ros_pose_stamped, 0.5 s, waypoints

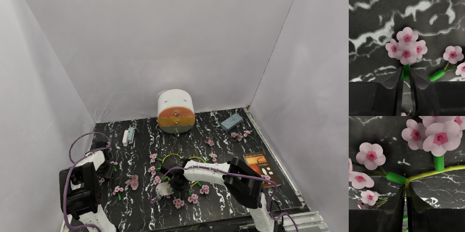R 223 11 15, -5 12 -99, 93 36 0, 5. L 329 404 18, 6 33 -94, 98 -19 0, 9. Camera -93 58 892, 69 -4 -72, -8 -100 -3
right_pose: {position: {x: 0.2227, y: 0.0106, z: 0.0148}, orientation: {x: -0.566, y: -0.822, z: -0.037, w: 0.056}}
right_gripper: {position: 0.0048}
left_pose: {position: {x: 0.3293, y: 0.4036, z: 0.0176}, orientation: {x: -0.761, y: -0.625, z: -0.132, w: 0.111}}
left_gripper: {position: 0.0091}

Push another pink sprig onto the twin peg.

right_pose: {position: {x: 0.2225, y: 0.0103, z: 0.0149}, orientation: {x: -0.566, y: -0.822, z: -0.036, w: 0.056}}
right_gripper: {position: 0.0000}
left_pose: {position: {x: 0.3432, y: 0.3857, z: 0.0888}, orientation: {x: -0.762, y: -0.608, z: -0.210, w: 0.077}}
left_gripper: {position: 0.0000}
